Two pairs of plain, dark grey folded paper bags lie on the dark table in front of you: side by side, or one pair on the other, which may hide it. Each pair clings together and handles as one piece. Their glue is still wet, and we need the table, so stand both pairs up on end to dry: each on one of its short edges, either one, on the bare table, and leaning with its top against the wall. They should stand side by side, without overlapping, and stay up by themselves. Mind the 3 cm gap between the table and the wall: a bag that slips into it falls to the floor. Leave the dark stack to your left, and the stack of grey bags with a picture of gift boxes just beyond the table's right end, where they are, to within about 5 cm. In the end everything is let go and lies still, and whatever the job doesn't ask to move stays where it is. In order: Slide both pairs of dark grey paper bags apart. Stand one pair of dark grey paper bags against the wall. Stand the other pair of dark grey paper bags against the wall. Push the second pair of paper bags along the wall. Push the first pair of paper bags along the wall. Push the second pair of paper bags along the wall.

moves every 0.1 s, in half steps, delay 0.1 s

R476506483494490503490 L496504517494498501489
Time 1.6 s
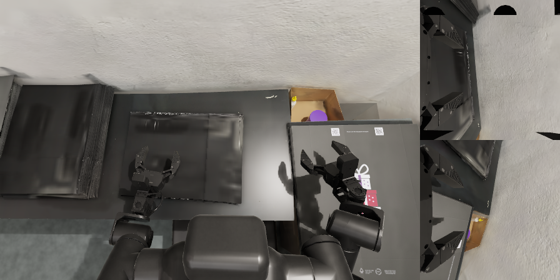C575 R581736308479557579596499526108e574723182 L439740311515527595599502484108e417715165

R450514466487480508490 L494506535488498501489
R456514465487480506491 L494496537492498501490e461520545
R458512465489480505486e539478485 L492494539492498501484e455520549
R449516460487478508489 L494504539488498501488
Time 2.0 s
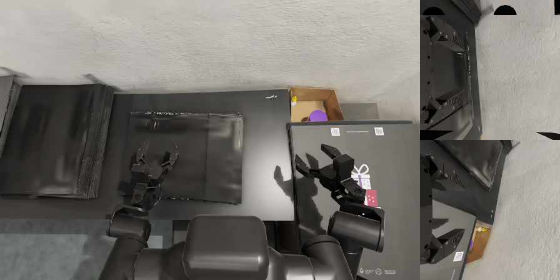C575 R572738302467561572592505538098e578721180 L438742317513534593599500486096e414718171

R460516464486482504492 L492494537492498503491
R456514465487480506487 L492496537492498501485
R443514458485476508490 L491502541488496501488
R454516465487480506492 L492498539490496501490e485522562
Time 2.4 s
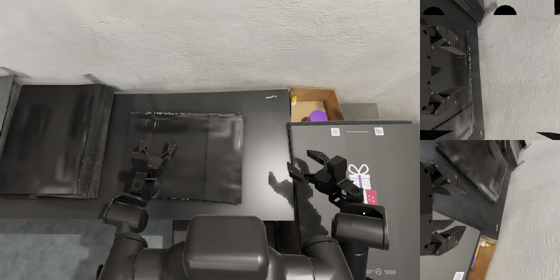C575 R563741295454566560585514550085e585717179 L437743324511543590599500487082e411724182

R454514465489478505487e536480500 L492496539490498501485e483520564
R445516458487476508489e539478504 L489504542488498503487
R458516465487480506492 L488500538492496503491
R455516463487480506486 L492502537492496501485
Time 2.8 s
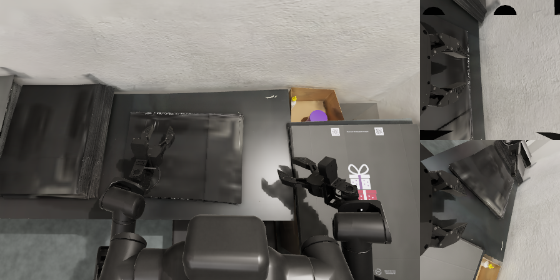C575 R552744287443568546576523561071e591714180 L435744331509550586599500489066e409728195

R447516460487478508489 L494508539488498499488
R449516462487480508491 L494504537490498499491
R449516462489484505485 L492502535490496501485
R445514458491486505487 L492506535490496501488
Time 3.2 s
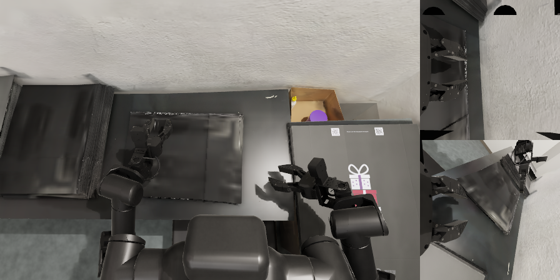C575 R543746280434568532566531568059e595713182 L434746338507557582600500491053e411731208

R436512453491484505490e514488498 L494504539490498499491e496498567
R462508470494490503500e516488500 L499504522494498499500e488494540
R464508470498494502487 L491504525494498503488
R451510463498496502487 L495512529490498501488
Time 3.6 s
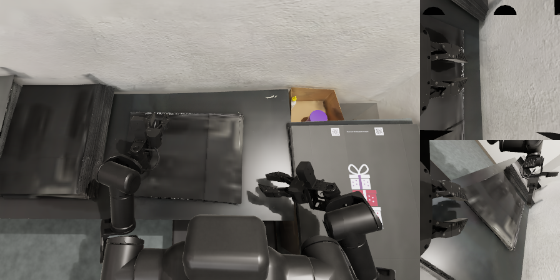C575 R533748273430568524560536572047e597711182 L433747343506562578600500493042e411731218

R436510451496494504490 L492508537488498501491
R460506468 L499504522494498499500
R458504469498496504487 L499504522494498499488e488488534
R449508464498498504487e502486482 L497512527490498501489e485484544
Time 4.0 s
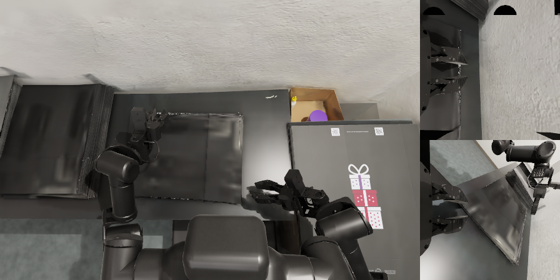C575 R524750266429567521557538573035e595711178 L432749349505567574600499494031e412730228

R434508451496496504490e504484479 L486510538490498503491
R462506466 L497506523494498501500
R460504466498496504487 L496508521492498501488
R451508461498496504487 L497512527490498499489e491480543
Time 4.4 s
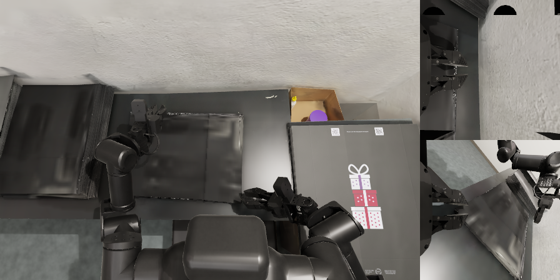C575 R515751260427565520555539574023e594709175 L431751354502571570600500496020e411728236

R440508451496494504490 L496508533490498499491e483474548
R460504468 L491508523492498501500
R467504474498498502487e512492501 L496506519494498501488
R469504477500498502487e514490502 L496506517494498501489
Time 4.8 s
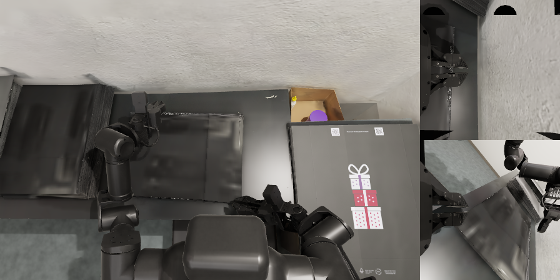C575 R506753254425564518553541574010e594707172 L430752359502575566600500497009e409724243

R470506471498496502493 L500506516494500501494e480480520
R477506478 L497506512e472480515
R482504482 L491506509496498502500
R484502486498498502500 L499506506
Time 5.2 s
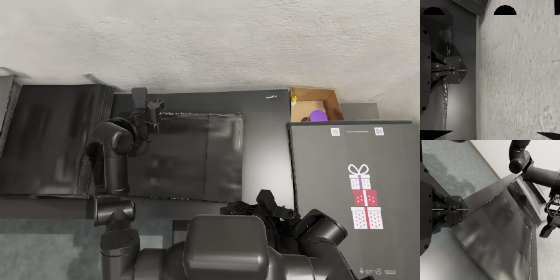C575 R501753250425563517552542575000e595706172 L429753361501577564600500498000e407721247

R487502489e509498509 L501502508e481486510
R489502491e511498511 L501504506498500500500e475482509
R489502491 L493504507
R487502489 L499504506496500500500
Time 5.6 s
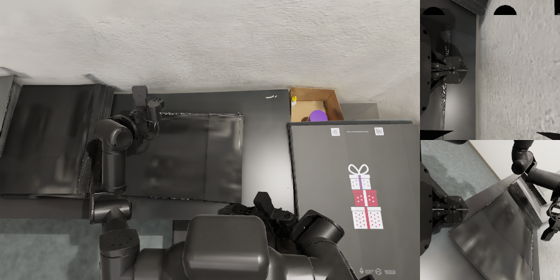C575 R498754248424563516551543575000e596706173 L429754363501578563600500498000e404719248

R491500493 L499502506
R496500496 Le484488504
Re507500507 Le484490500
Re507500507 L494504499
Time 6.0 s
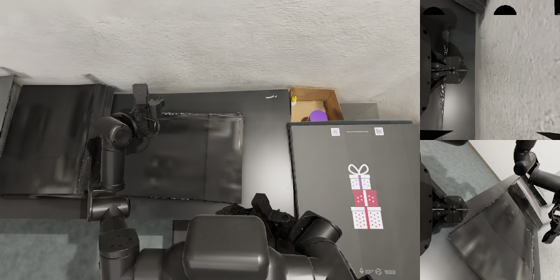C575 R497754247424563516551543575000e596706173 L429754364501579562600500498000e403718250

hold
hold
hold
hold
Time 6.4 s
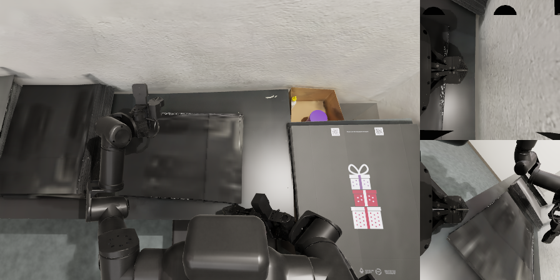C575 R497754247424563516551543575000e597706174 L429754364501579561600500499000e403717250

R482524504 L503526506
R467550508 L506550513
R466548504 L505554507
R482538502 L504544500
R493536507 L498540496
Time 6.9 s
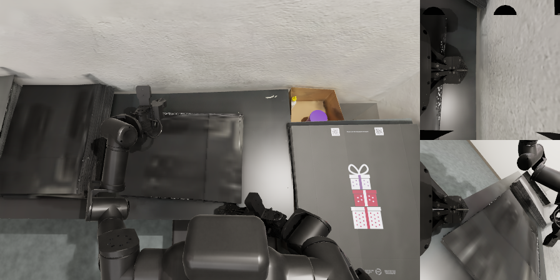C575 R492762248424563516551543575000e595709177 L430762366501579562600500498000e403718249

R499534510 L498536486
R502524514 L497528478
R503510524 L497512476
R501502530e497518529 L497502472
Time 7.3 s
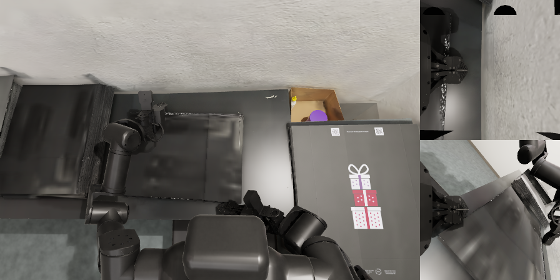C575 R492767251424563515551543575000e595711179 L430768363501579561600500498000e401719246

R521498538502502498500e507510525 L482498482500504502500
R546500547505504493500 L469500492500510502500
R560502551507504491500 L458502489498514504500
R562502551507506489500 L458502483499516506500
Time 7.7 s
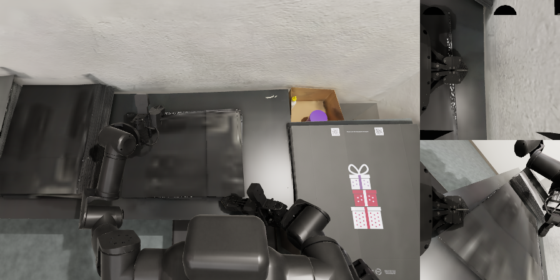C575 R497767258425564517552541575000e596712183 L426768360504579561600500494000e397717242

R551504540505506489500 L468504484499512506500
R549502541505506489500 L473504473498514504500
R556502546505506489500 L471504461498518504500
R543502537505504491500 L474504471499512506500
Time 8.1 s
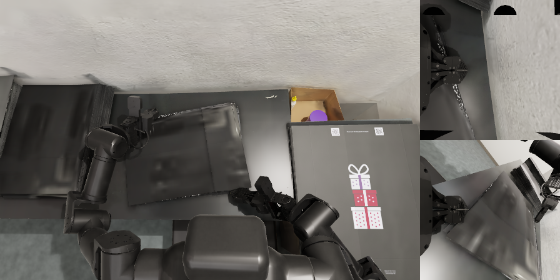C575 R506767265429568521557536574000e599711185 L420767356508579560598503483000e388712239

R542504535505504491500 L482506464498512504500
R551504540505506489500 L484504448498518504500
R562504551504508485500 L476508430499520506500
R560502549504508485500 L481510422499522506500
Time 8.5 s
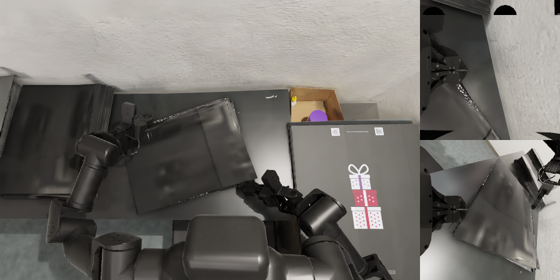C575 R515767273434571525561530573000e600711187 L416766348512579560596506472000e380706232

R545500539505506489500 L489512439496516504500
R543502537503506490500 L495516436495514505500
R547504541503506490500 L499516422495516507500
R536500534503504492500 L501518436495512505500
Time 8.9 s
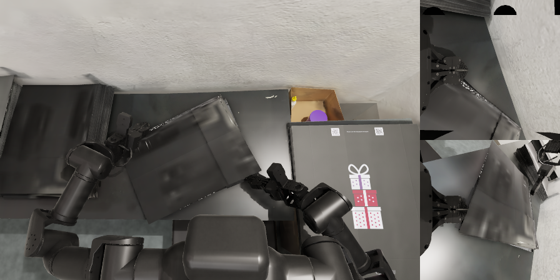C575 R523767280440575529565525572000e601712191 L413765337516579560592510462000e372697223

R536502532503504492500 L506522433494514503500
R541502538503504490500 L509520418494516503500
R538502532503504490500 L508522429492514503500
R536502532503506490500 L512522428494514503500
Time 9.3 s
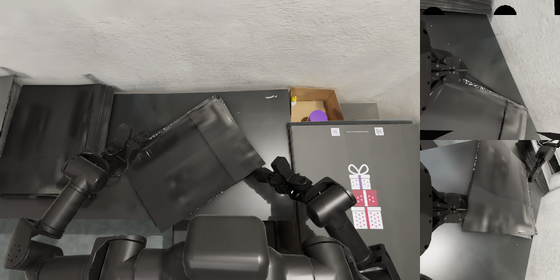C575 R529767286445577531568520571000e603712195 L414765327520579559588513453000e367688215

R538502536501506490500 L516520416495518505500e496486446
R534500532501504492500 L517522422492516503500
R534500534503506494500 L521522421496516502500
R535500538505506493500 L524520415498522504500
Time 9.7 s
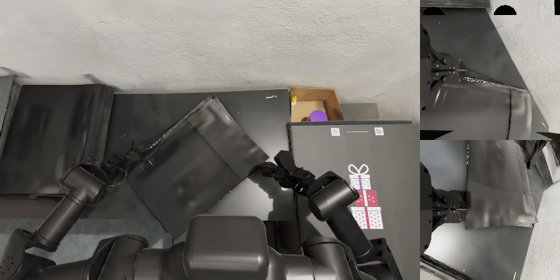C575 R535768292450580534571516569000e603713199 L416765317523578557581517444000e366685207

R532500535504506496500e514492518 L527522418496520502500
R526500535504506496500e512492521 L529522418496518502500
R529500539503506494500 L532522412498520504500
R529500541505504493500 L537522405498522504500
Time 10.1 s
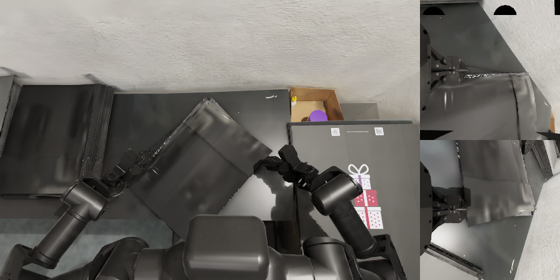C575 R541768298454580537574512566000e605712202 L420765305528577558572524434000e367683197

R517500526 L528522426494516501500
R517500526502504496500 L528522426494516501500
R522500534502506496500 L533522418496520502500
R522500536504506496500 L535522417496518500500
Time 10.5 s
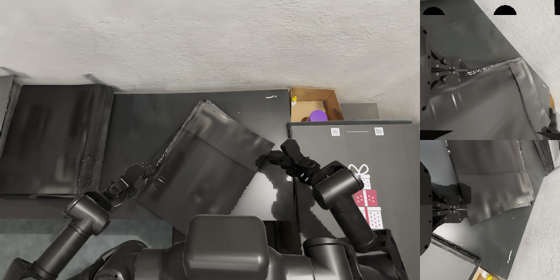C575 R545768305458581540576508564000e605712206 L425765295533575557561529427000e369680189

R519502538504504496500 L539522419496520502500
R519502544501504494500 L542522415496524504500
R517498540501504494500 L539522421494520503500
R515498541503506494500 L541522423494518501500
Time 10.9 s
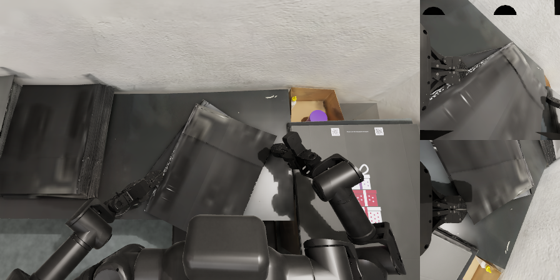C575 R549768312462582543578504562000e605713212 L433765284538574556549535420000e370676183

R515500545504506496500e502496536 L547522420498522502500
R511500539502504498500e504494534 L544522426496518502500
R509500539502504496500 L550522428496518502500
R507498545501504494500 L558520427498524502500
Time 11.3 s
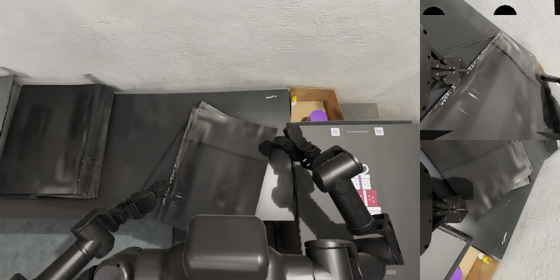C575 R553768320467583545581500559000e605712219 L440765275543572555537541417000e370672182

R503498542 L556520427494522501500
R497496543502502498500 L554522429494520503500
R498498549502504496500 L561522433498522504500
R495498541502504496500 L553520437496520502500
